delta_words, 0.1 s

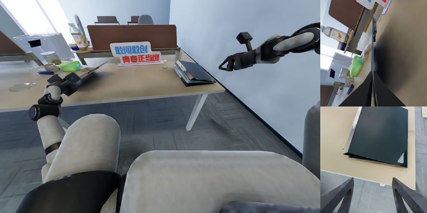R 344 192 482, -27 61 74, 94 0 34, 54. L -502 273 477, -7 16 98, 46 88 -11, 2. Base. Camera 383, 0 72 69, 100 0 0

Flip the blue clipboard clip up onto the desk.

R right 0 tipaway 0 open 1 L right 10 up 18 away 3 tipnear 1 ccw 2 tipright 8 close 2 B500500500
